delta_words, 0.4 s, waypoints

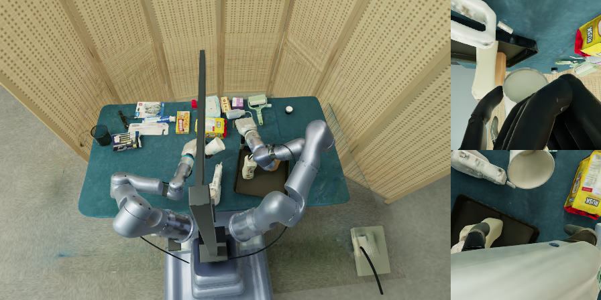R 74 1027 627, -23 97 -1, -26 -6 96, 103, tips 1 67 147, -5 159 144, -16 79 90, -33 76 77, -52 81 73. L -67 1100 594, 80 53 28, -33 2 94, 56, tips 3 76 143, 15 122 161, 23 70 97, 37 78 83, 50 83 70. Camera 1271, 1 88 48, 100 -1 0

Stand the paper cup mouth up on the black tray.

R left 19 down 1 near 3 tipnear 2 L right 17 up 7 away 3 tipaway 1 cw 2 tipright 1 close 3t500500500i500500500
